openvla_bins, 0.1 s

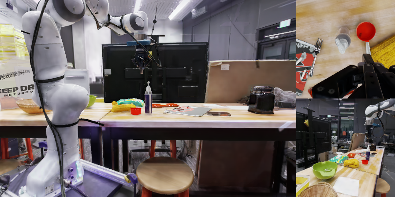R -41 -172 980, 1 99 14, -97 -2 24, 0. Camera 237, -1 -99 -13

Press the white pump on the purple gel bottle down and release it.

131 128 128 128 128 128 0
